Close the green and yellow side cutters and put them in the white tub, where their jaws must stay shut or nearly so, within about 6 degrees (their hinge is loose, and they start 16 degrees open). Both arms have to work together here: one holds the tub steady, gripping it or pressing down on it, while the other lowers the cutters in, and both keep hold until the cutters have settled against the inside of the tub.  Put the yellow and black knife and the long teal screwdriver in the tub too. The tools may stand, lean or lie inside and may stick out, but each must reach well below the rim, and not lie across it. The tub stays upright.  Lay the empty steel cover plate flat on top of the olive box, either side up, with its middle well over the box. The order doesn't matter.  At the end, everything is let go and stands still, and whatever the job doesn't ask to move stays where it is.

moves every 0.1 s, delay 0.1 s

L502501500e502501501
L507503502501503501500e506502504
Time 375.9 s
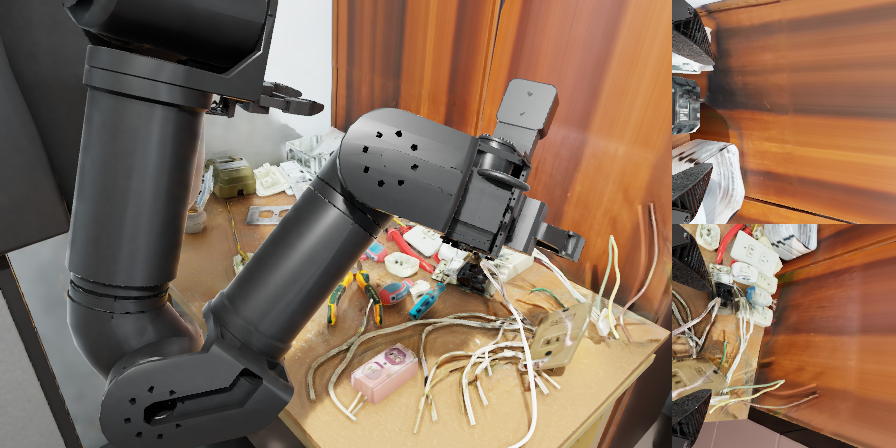C532 R563600399548559565581500441092e463590335 L493599524584528547550497413093e374591442

L513506504502505501500e513504508
L519509506502507502500e519506511
L525512506502510503500e525507514
L530513506502512504500e531507518
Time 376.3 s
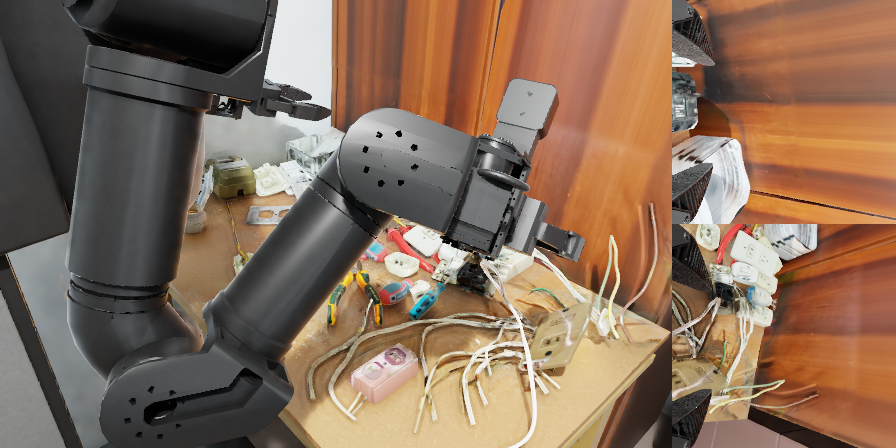C532 R563600399548559565581500441092e463590335 L501603525588529538540502408093e380593446

L531515505502513505500e534506520
L533516503501514506500e536504521
L533516501500515507500e538502523
L532515498500516507500e539499523
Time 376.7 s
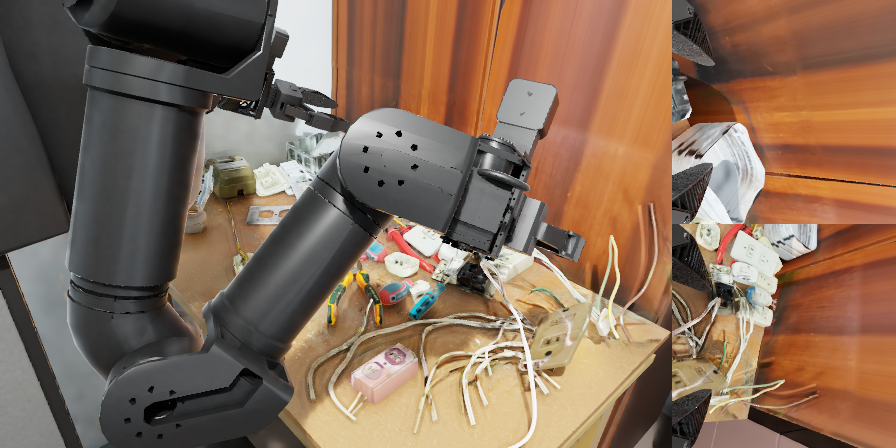C532 R563600399548559565581500441092e463590335 L513610525591537520519506402093e394595453

L529514496499516508500e538496523
L526513494498515509500e538494522
L523509494497514509500e536492521
L518507492497513508500e532491519
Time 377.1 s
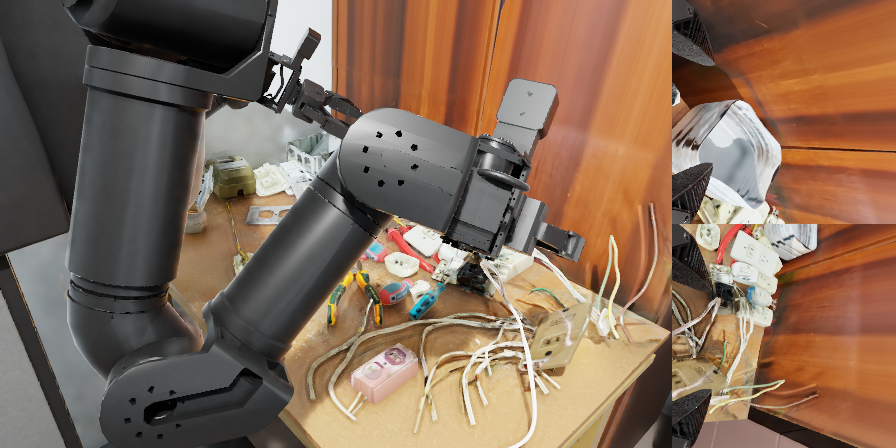C532 R563600399548559565581500441092e463590335 L522616523588548501498506400093e406593460

L514505493497512507500e527491516
L511503493497510506500e523491513
L508501496498507505500e517493510
L504500498499504503500e510495506
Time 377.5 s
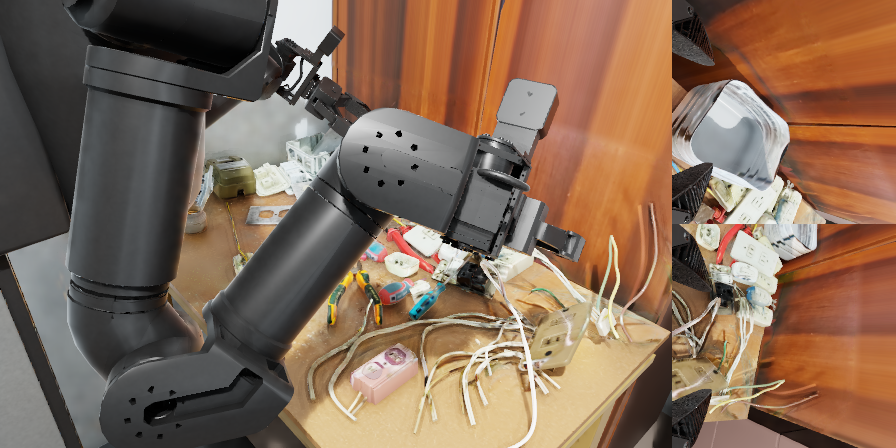C532 R563600399548559565581500441092e463590335 L527618519581557484481500402093e417590466

L502499499e504498502
hold
hold
hold
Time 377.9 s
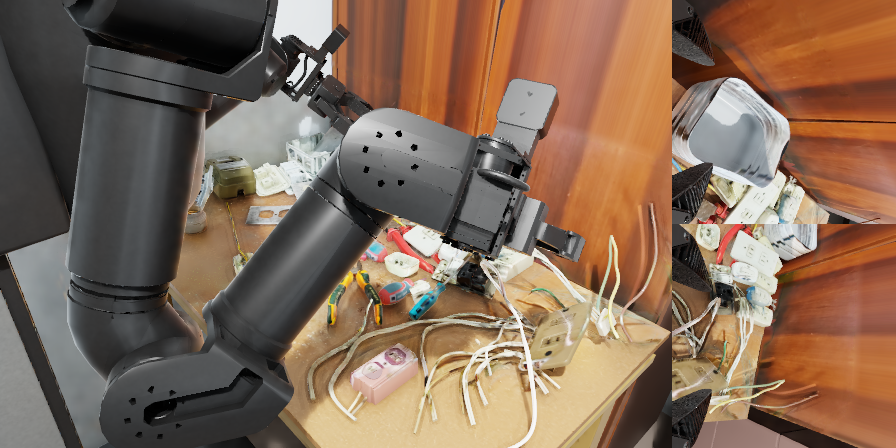C532 R563600399548559565581500441092e463589333 L527618519580558483479500402093e419589467

hold
R500501499499499499500e500499497
R500504498497498498500e501496488
R500508496494495497500e503490476
R499511494491492495500e505484465
R497514494489490494500e507477457
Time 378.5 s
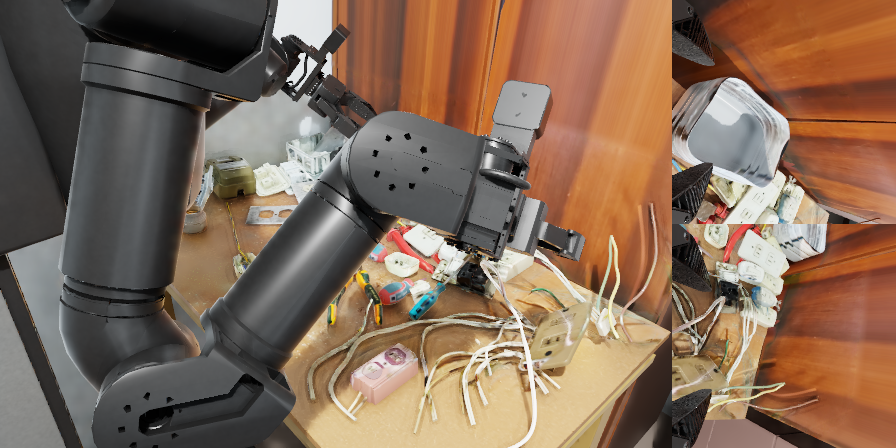C532 R563601399547560564584494445092e464587328 L527618519580558483479500402093e419589468

R491516497489488494500e509470451
R486517501490486495500e513463449
R481519503491486496500e517457450
R476520506493486498500e522452454
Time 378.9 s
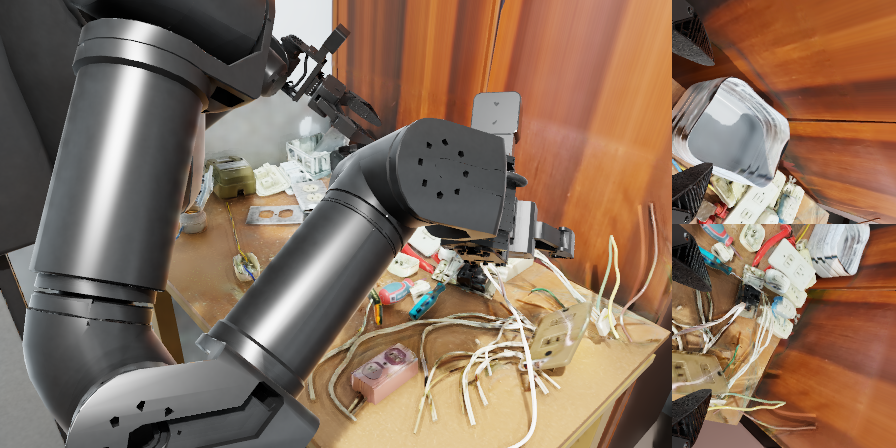C532 R559606400541565564590480463092e469574309 L527618519580558483479500402093e419589468

R468520509496486501500e526448460
R464520511498488504500e531447468
R462520510499490506500e535449477
R461519510500492508500e537452485
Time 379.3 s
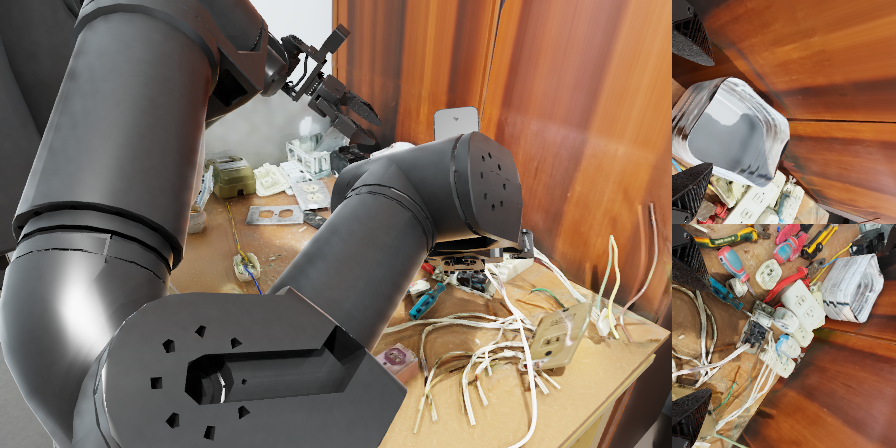C532 R547613405528567568596480480092e480555294 L527618519580558483479500402093e419589468

R463518508500496509500e537458493
R466517506499498510500e535465499
R470515505499499510500e532472503
R477512503499500508500e526479505
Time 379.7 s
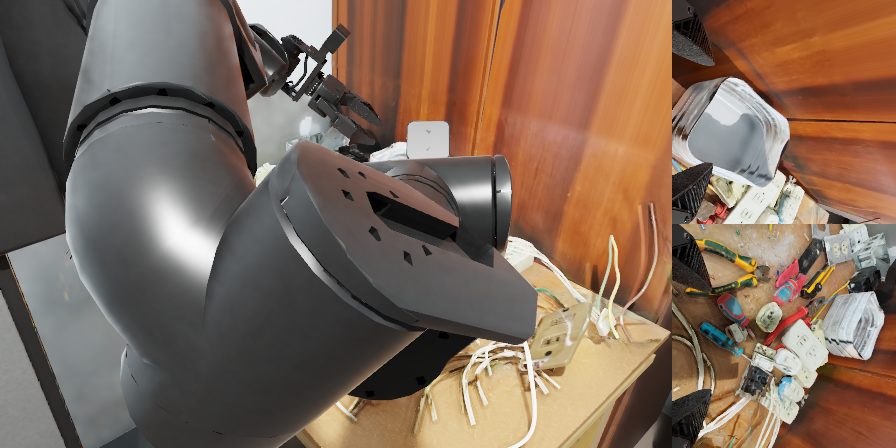C532 R533619410516569570599493485092e493539291 L527618519580558483479500402093e419589468

R483510501499501506500e519485505
R490507500500501503500e512491503
R496503500e505496502
hold
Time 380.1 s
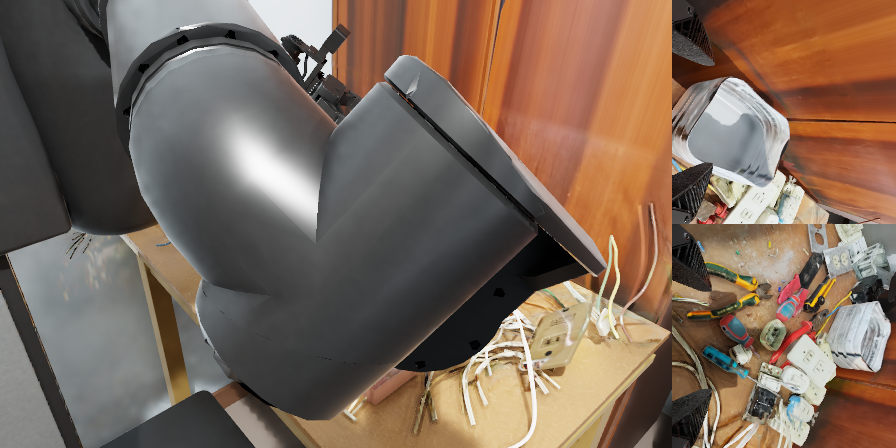C532 R527622411512570570599500484092e501533292 L527618519580558483479500402093e419589468

hold
hold
hold
R496502505496499501500 L500500500500500500460
R491504510492498501500 L500500500500500500460
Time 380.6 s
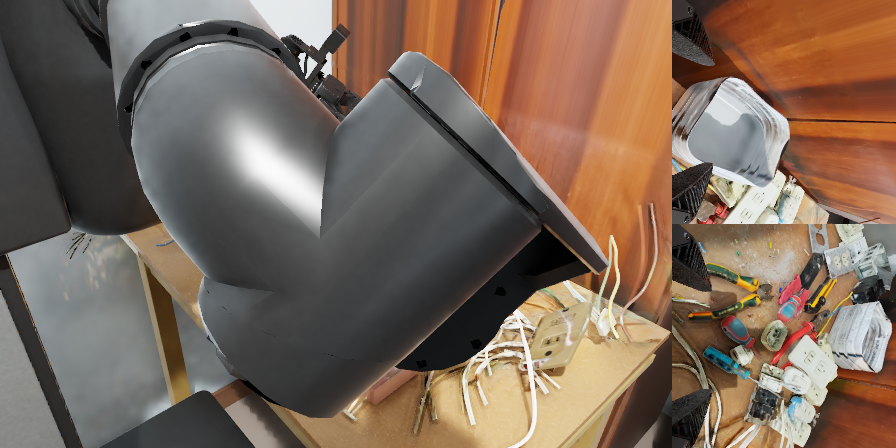C532 R527622411512571569599500483092e503532294 L527618519580558483479500402091e419589468

R485503517489495500500 L500500500500500500460
R482505519487494501500 L500500500500500500460e487500513
R481506519486493501500 L500500500500500500460e484499516
R483508517484494500500 L498501502502500501462
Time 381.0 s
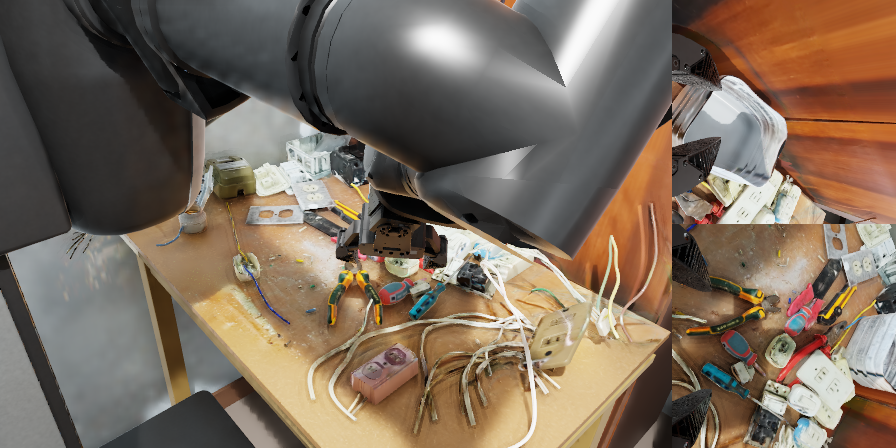C532 R521624417507582557599500488092e524524310 L528618519580557483480499402040e417589470

R482509517484494500500 L500501498500500500475
R483507519486494500500 L500500498499500499489e487498514
R490504512492496500500 Le483497518
R492503511493496500500 L497506501
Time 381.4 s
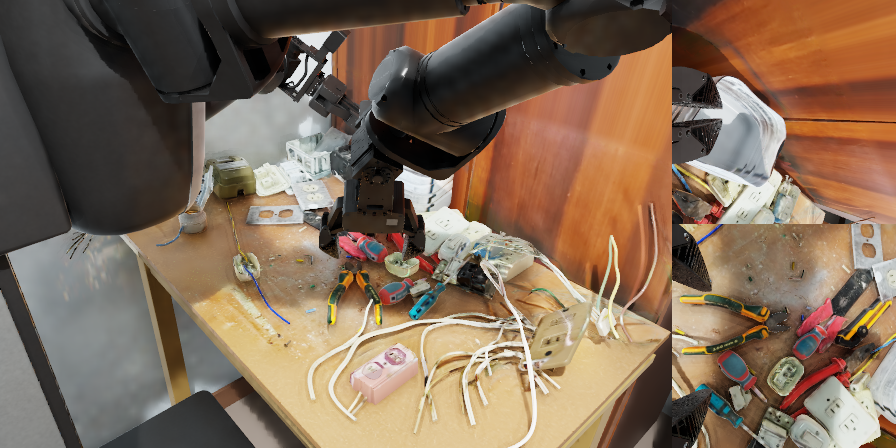C532 R514627424503592539600499495092e542510343 L527618520580557483480500402008e414589473

R491505508491497501500 L500508497
R491503513493497500500 L500509498e488497513
R496502507496498500500 L500506499e487496516
R496502505496498500500 L497509501500501502500
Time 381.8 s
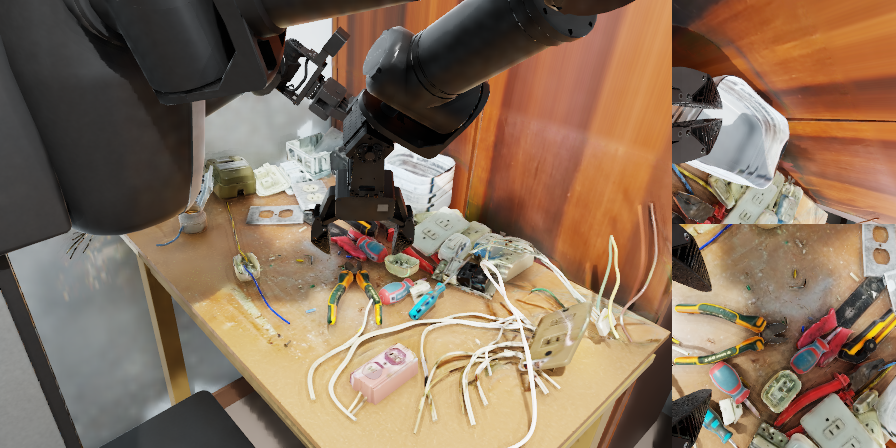C532 R511629427501596529600500499092e544508356 L527620519581557483479501402008e411588475

R496503504496499500500 L499509499
R495502506497499500500 L500507499
R497502503 L500505499e490496512
R499500502 L500505499e488496514
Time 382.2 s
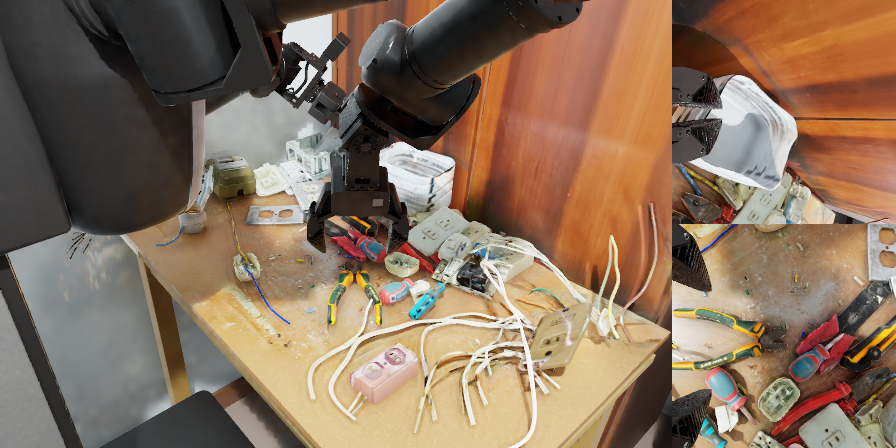C532 R509630429500597525600500500092e544508362 L528622518580557482478500402008e409588478

L498508500
L499508500499501500500
L499508499
L498505500
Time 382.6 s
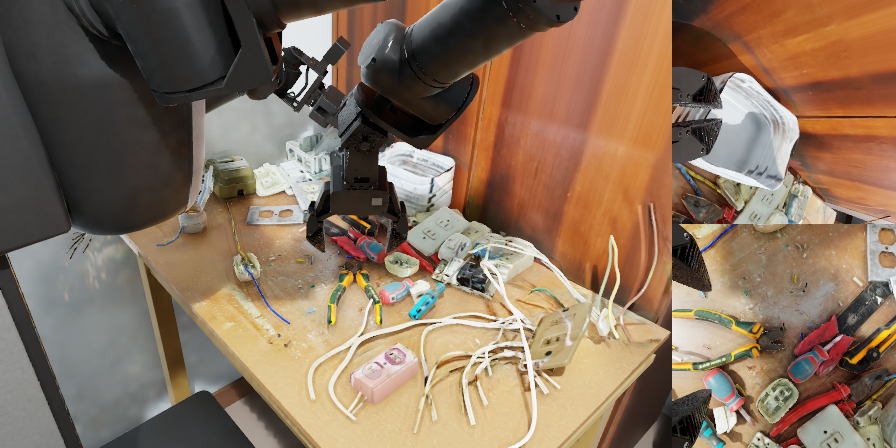C532 R509630429500597525600500499092e544508363 L528624518580557482477501403008e408587479

L497505500e493497508
L497505500e493497508
L497505501
L497504500
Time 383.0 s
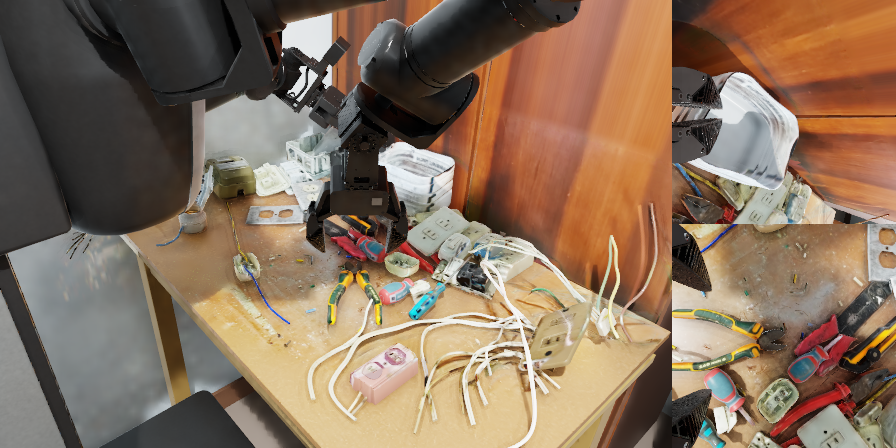C532 R509630429500597525600500499092e544508363 L528624518580557481477501403008e407587481

L497505500
L498504500
L498504500
L498504500
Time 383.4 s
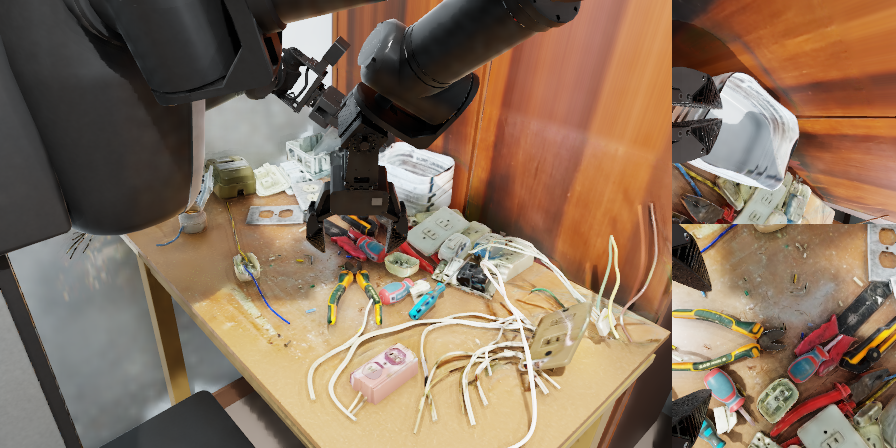C532 R509630429500597525600500500092e544508364 L528624519580557481477501403008e407587481

R500512506497500500466 L498504500
R499524513494500500466 L498504500
R498530515494500500471 L498504500
R498530513494500500485 L498504500
